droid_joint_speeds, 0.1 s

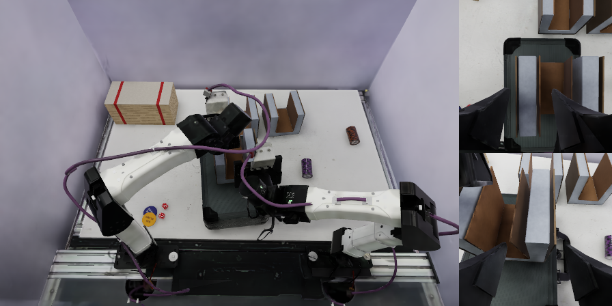R joints 74 74 49 -7 62 30, 223 -35 212, 96 14 -25, 14 -99 -1, 80. L joints -54 90 93 -60 -39 -49, 289 68 260, 75 5 -66, 10 -99 4, 61. Camera -203 21 949, 54 2 -84, 0 -100 -2

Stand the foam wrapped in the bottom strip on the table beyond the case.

[-0.09, 0.03, 0.02, -0.03, -0.04, 0.00, 0.12, 0.00, -0.04, -0.36, 0.25, 0.02, -0.05, 0.34]
